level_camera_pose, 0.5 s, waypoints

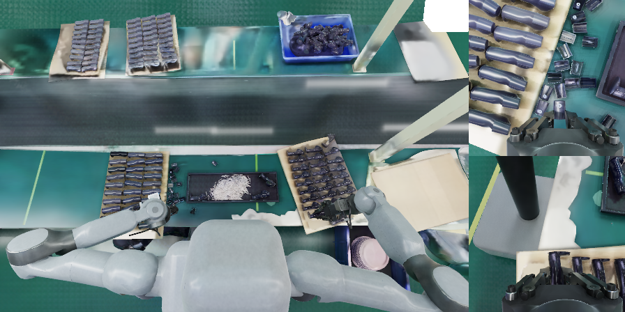R 350 1214 135, -40 91 -10, -22 0 97, 17. L -314 1218 157, -6 99 16, 94 0 34, 19. Camera 1285, -1 94 33, 100 1 0
R588804284460591490478500597017 L421805289494599516594500534019

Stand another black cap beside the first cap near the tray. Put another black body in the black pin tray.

R538804296458591493484501599000 L440806333500598517600500500000
